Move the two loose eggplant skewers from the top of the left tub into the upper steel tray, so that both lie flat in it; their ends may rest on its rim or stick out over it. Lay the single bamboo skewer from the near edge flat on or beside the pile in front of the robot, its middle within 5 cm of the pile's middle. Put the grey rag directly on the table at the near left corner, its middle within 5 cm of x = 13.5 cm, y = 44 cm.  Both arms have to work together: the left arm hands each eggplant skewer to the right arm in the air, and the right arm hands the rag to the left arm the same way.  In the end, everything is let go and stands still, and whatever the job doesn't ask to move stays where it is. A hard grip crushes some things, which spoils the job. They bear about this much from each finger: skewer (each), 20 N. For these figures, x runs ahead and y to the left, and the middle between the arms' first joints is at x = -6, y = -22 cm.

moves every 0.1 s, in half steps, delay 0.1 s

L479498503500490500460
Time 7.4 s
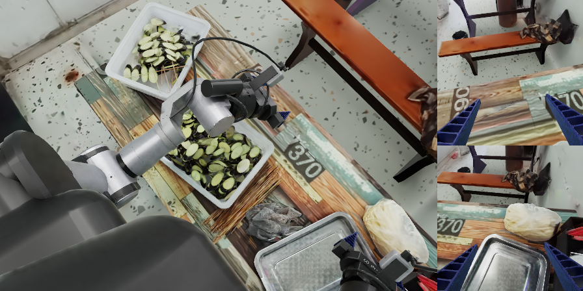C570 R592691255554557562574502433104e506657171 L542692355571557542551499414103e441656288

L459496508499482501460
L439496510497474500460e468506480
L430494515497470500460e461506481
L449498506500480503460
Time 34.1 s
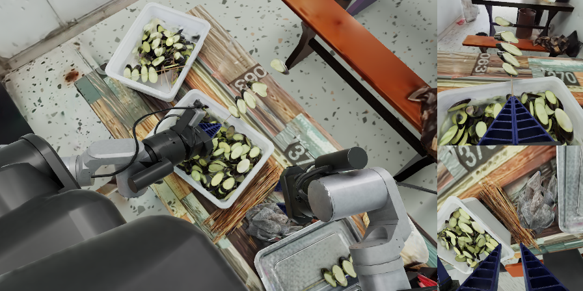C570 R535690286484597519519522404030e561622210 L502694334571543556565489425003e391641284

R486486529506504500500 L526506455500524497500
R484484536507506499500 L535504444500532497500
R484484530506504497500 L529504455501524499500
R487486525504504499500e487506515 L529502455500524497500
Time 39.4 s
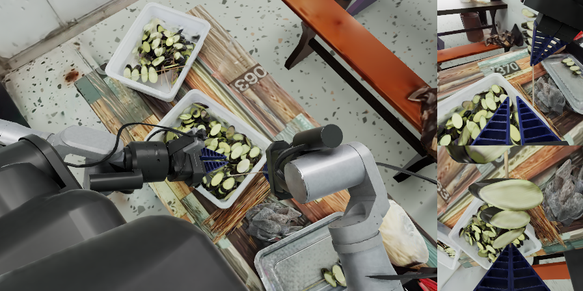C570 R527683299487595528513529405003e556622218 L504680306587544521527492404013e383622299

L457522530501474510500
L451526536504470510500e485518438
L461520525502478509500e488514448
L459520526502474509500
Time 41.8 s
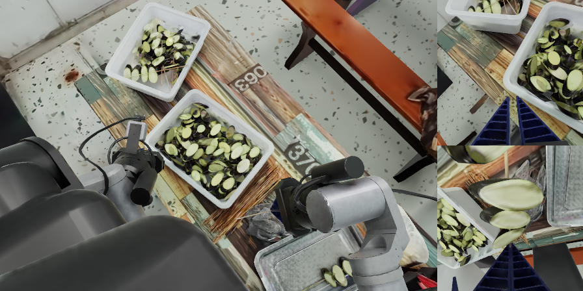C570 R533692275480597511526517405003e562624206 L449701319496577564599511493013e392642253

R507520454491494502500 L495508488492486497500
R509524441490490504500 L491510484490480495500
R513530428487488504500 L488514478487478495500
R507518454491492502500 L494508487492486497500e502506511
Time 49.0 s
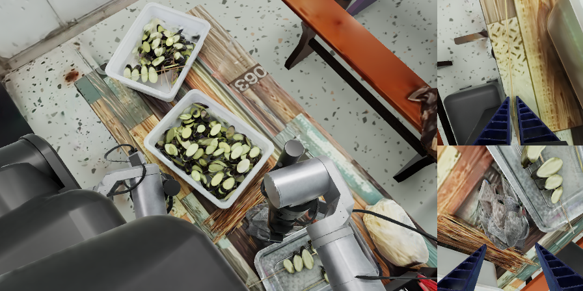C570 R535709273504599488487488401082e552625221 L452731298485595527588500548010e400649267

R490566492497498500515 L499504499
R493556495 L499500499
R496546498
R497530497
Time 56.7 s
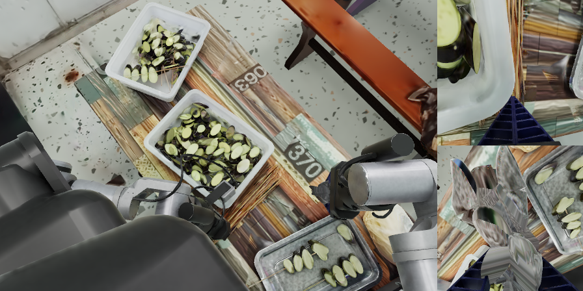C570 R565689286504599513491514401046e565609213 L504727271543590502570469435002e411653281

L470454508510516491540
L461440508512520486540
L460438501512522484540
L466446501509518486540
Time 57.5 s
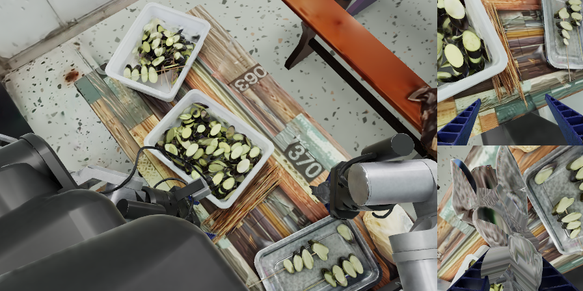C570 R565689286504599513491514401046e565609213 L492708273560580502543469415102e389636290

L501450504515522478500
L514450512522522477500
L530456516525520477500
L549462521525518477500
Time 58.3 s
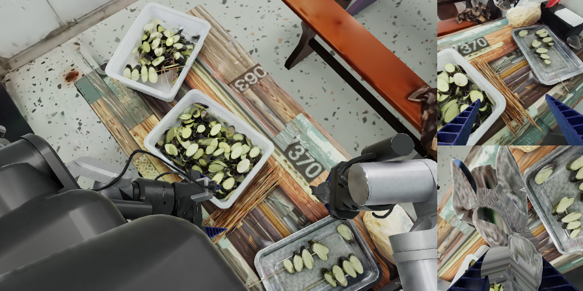C570 R565689286504599513491514401046e565609213 L505692279582557503510491401103e387632294

L549486518515508487500
L561484523519512483500
L557486521518512484500
L557488521516510485500
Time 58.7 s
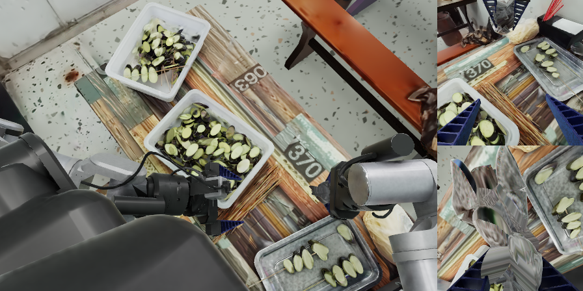C570 R565689286504599513491514401046e565609213 L516689283588547503502503400103e393637296

L567486520518510484500
L573486521518512484500
L573490515515510487500
L575492511512508489500
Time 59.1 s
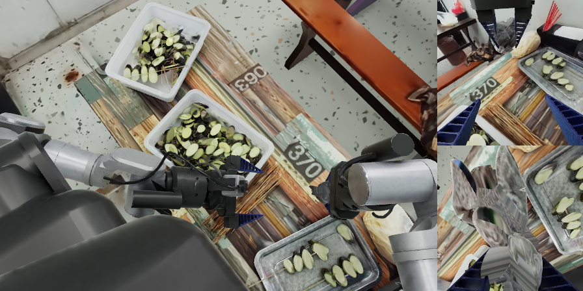C570 R565689286504599513491514401046e565609213 L529687287593538501495514401103e402642299

L576492507509508492500
L552494507506504495500
L551494500e545518502
L558498496501502499500
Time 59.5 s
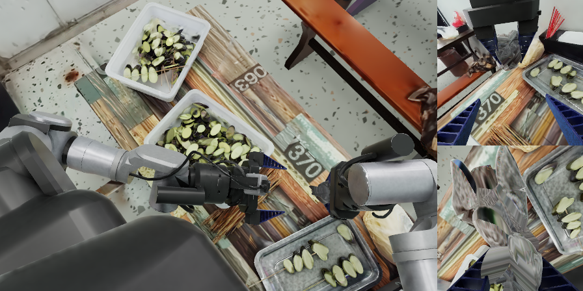C570 R565689286504599513491514401046e565609213 L542686288594533499492520402103e413646302

L562494497
L550498501
L531498499
L526498498
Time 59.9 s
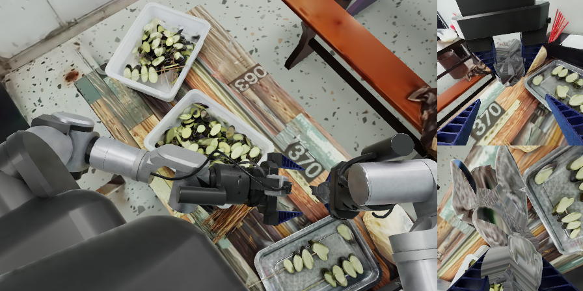C570 R565689286504599513491514401046e565609213 L552685287595532499492520402103e423648303

L524498497
L524496497
L520500498
L516500499
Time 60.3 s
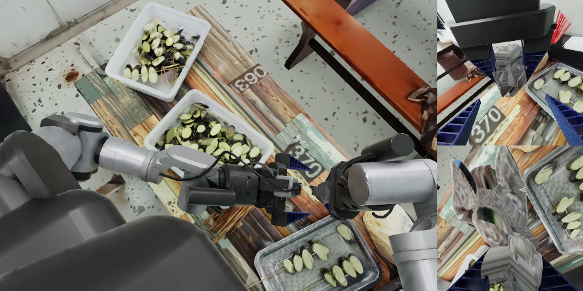C570 R565689286504599513491514401046e565609213 L557685287595532499492520402103e427649303

L516498499
L516498499
L516498499
L510500499
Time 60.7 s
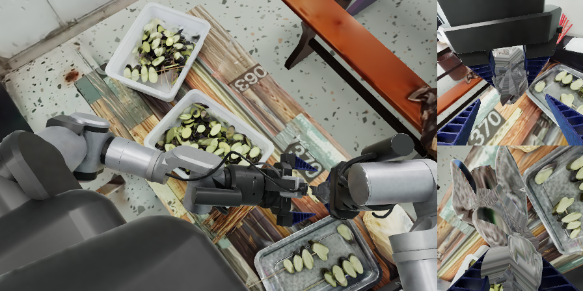C570 R565689286504599513491514401046e565609213 L560685287595532499492520402103e430650303

L504498499
L503500500
hold
hold
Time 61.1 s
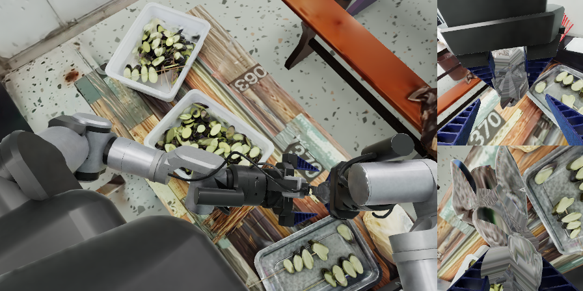C570 R565689286504599513491514401046e565609213 L560685287595533499492521402103e431650303

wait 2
L500494497501500499494
L500488497501500499494
L499488499501500499488
L499492501500500500488
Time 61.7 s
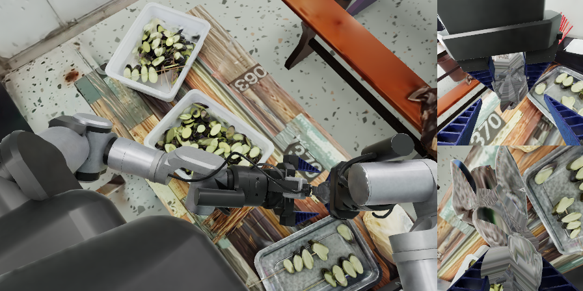C570 R565689286504599513491514401046e565609213 L561684286595532499492521403096e431650303

L499496501500500500488
L500498500500500500488
L500500500500500500488
L499500501500500500488
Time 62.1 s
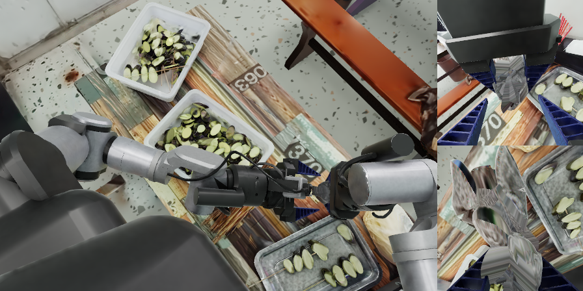C570 R565689286504599513491514401046e565609213 L561683286595532499492521403078e431649303

L499500501500500500488
L500500500500500500488
L500500500500500500488
L500500500500500500488
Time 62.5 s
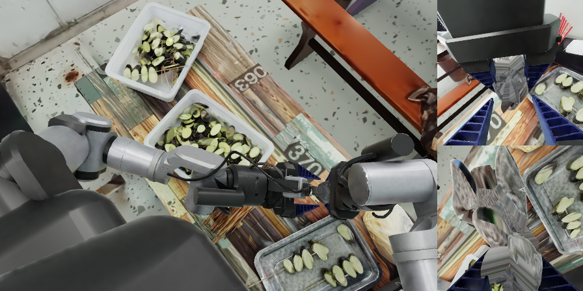C570 R565689286504599513491514401046e565609213 L560683286595532499492521403060e431649303

L500500500500500500488
L500500500500500500488
L500498500500500500488
L501498501500500500488
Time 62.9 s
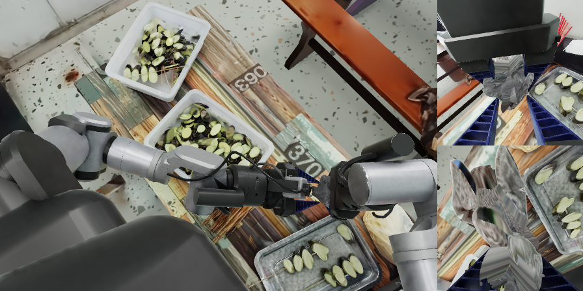C570 R565689286504599513491514401046e565609213 L560683286595532499491521403043e431649303

L501498501500500500488
L500500500500500500488
L500500500500500500488
L500500500500500500488
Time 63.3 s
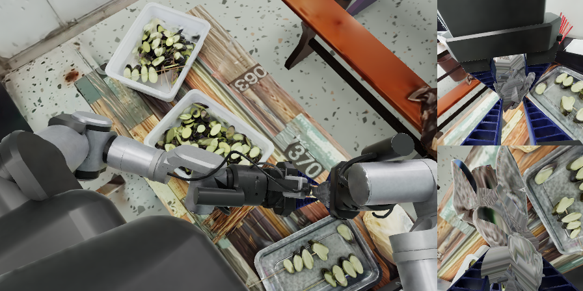C570 R565689286504599513491514401046e565609213 L560683287595532499492521403031e431649303

L500500500500500500488
L500500500500500500488
L500500500500500500488
L500498500500500500488
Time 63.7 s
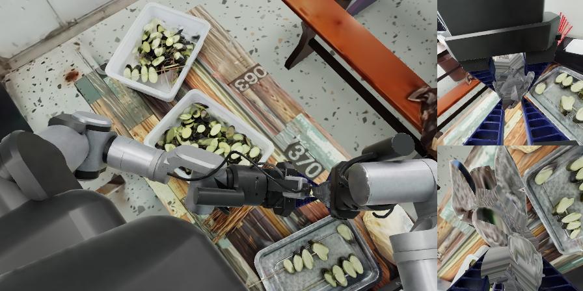C570 R566689286504599513491514401046e565609213 L560684286595532499491521403026e431649303

L500498500500500500488
L500498500500500500494
L501498499500500500494
L501498499500500500494
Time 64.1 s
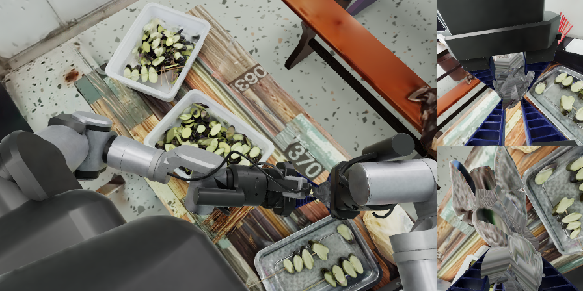C570 R566689286504599513491514401046e565609213 L560684286595533499492521403025e431649303

L501498499500500500504
hold
hold
hold
R500500500501500501522
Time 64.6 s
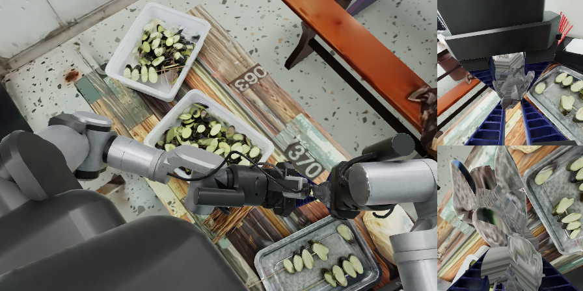C570 R566689286504599513491514401046e565609213 L560684286594533499492521403025e431649304

R500500500501500501522
R499500501500500500514
L497504503
L497506503
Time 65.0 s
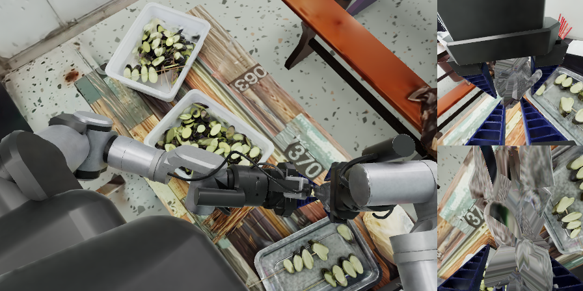C570 R565689286503599513491514401066e565609213 L561683286595532499491521403023e432649304

L497504503
L499504501
L499504501
hold
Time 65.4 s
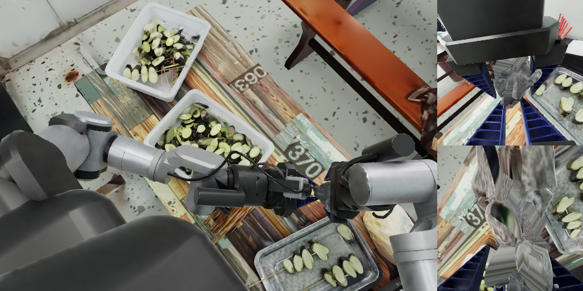C570 R565689286503599514491514401067e565609213 L561683286595532499491521403023e432649304

hold
hold
hold
hold
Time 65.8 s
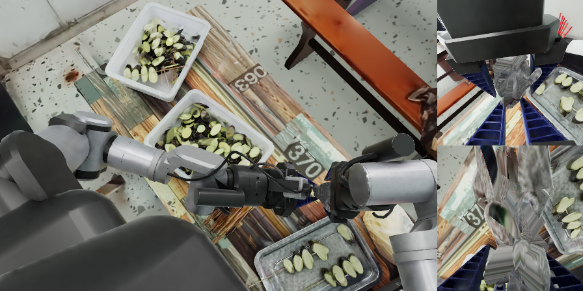C570 R565689286504599513491514401067e565609213 L561683286595532499491521403023e431649304

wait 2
R501470504500500500536 L471504507
R504442510500500500536 L444508513500498500500
R505452512503500500523 L457508509
R505464506503500500505 L460502509497494500500
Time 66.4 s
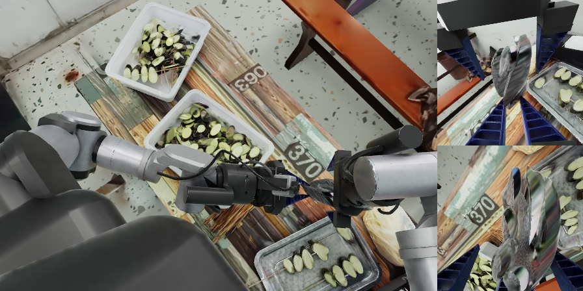C570 R566682288504599513491514401100e566606214 L554685288594533499492521403023e425649303

R503464503 L447500521497490500500
R504452507 L429508526497490503500
R503466506 L455504516499494501500
R504486502 L457500520497490503500
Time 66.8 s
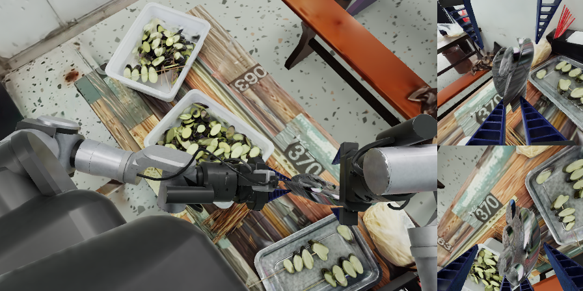C570 R566675289504599514491514401102e566603215 L543686291594534504497519402023e414647300

L446496530496484501500
L433502536494482503500
L455502522496488501500
L456498523497486503500
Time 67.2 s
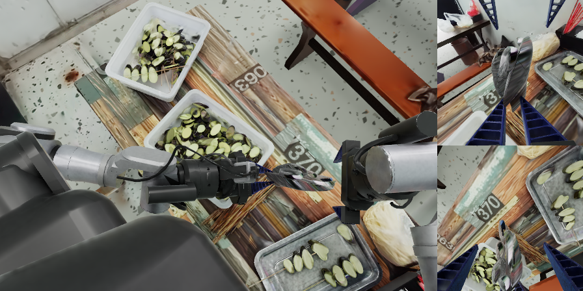C570 R566674289504599514491515401102e567602215 L533686297593536512507517402023e404645295

L447494531494480503500
L436498536493478504500
L456498526496486501500
L455498525496484501500e467488457
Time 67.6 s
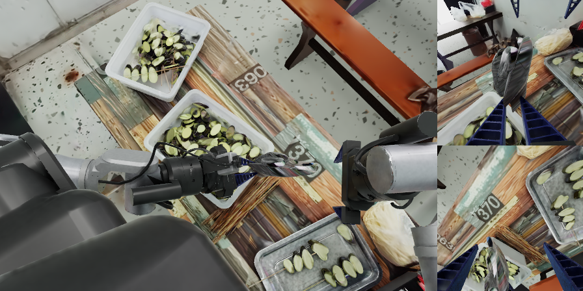C570 R566674289504599514491515401102e567602215 L522686303590538522518513403023e396642288

L443496530494478503500e460486444
L432498532493476501500
L455496522496484501500
L452498519496484501500
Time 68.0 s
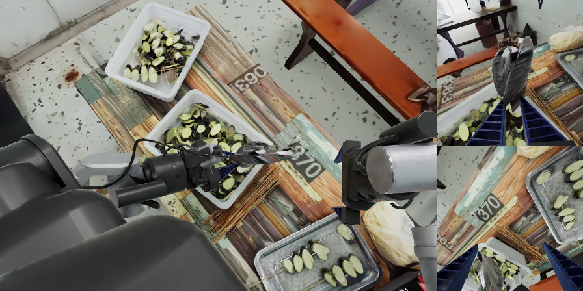C570 R566674289504599514491515401102e567602215 L511686308586540533531510406023e388639279

L442494523494480500500
L428500525493478501500
L454498518496484501504
L452500516497484500500
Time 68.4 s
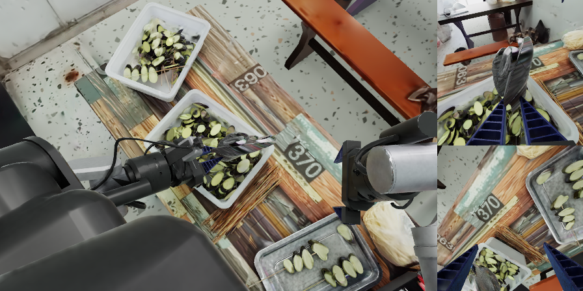C570 R566674289504599514491515401102e567602215 L500686312580542542543506410023e383634269

L440496520494480497500
L425502522492478500500
L451498515496486501500
L453500513497484500500
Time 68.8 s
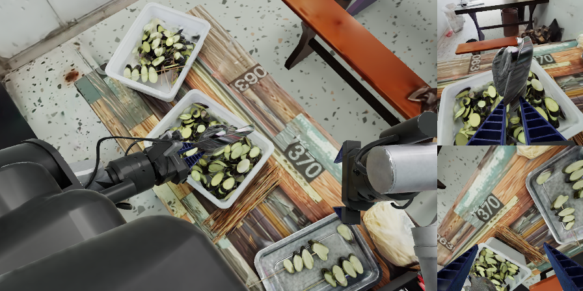C570 R566674289504599514491515401102e567602215 L488686316575544550555502416022e379628259

L440498517496480498500
L425504519494478500500
L451500515497486500500
L450502513496484498500
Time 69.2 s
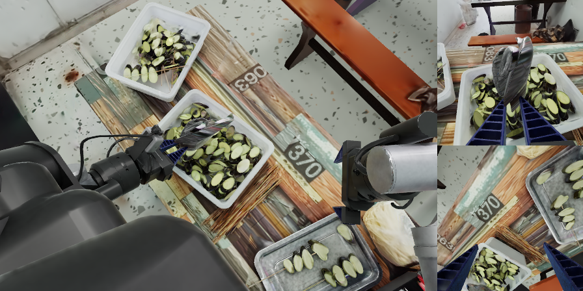C570 R566674289504599514491515401102e567602215 L477686319568545558565499424022e378623248

L437502517494480497500
L425506519494478497500
L450504513496486498500
L448506514496484498500
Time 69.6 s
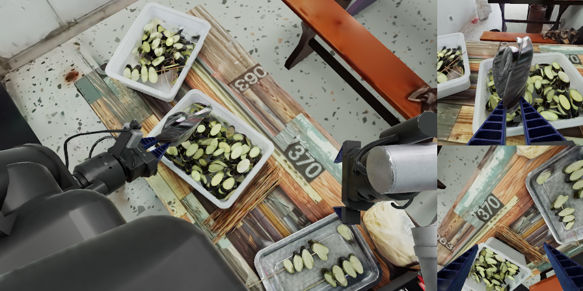C570 R566674289504599514491515401102e567602215 L465687322562546564574495432022e380619239

L438506518494480497500
L425512519494478497500
L450508513496486498500
L448510514496484498500
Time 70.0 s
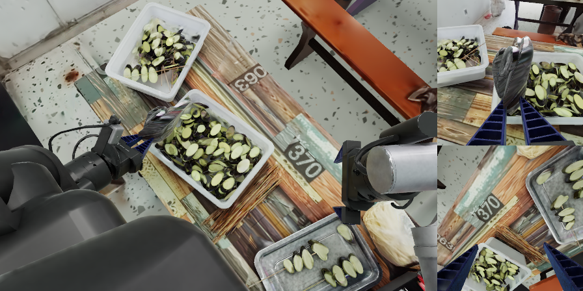C570 R566674289504599514491515401102e567602215 L454688325554547570581492442022e382616234

L440510520496480496500
L427514523494478497500
L450510516496486498500
L452512519497484497500
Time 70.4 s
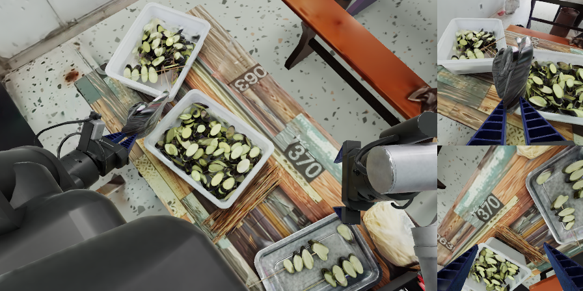C570 R566674289504599514491515401102e567602215 L442690328546548575588488453022e383615230

L444518524496480496500
L433522528496478496500
L457514520497484497500
L459518523496484496500
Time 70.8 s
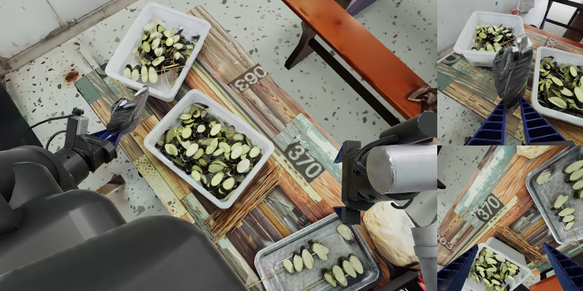C570 R566674289504599514491515401102e567602215 L431694332537549579593485466021e385617230

L453524532497480494500
L440530535497478494500
L462520524499484496500
L466524528497486497500
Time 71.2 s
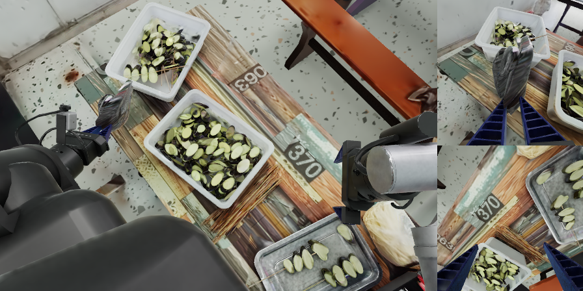C570 R566674289504599514491515401102e567602215 L421698338529550582596481478021e386621231

L461534538496482496500
L451540544496478496504
L470526530499486496500
L479528533499486496500
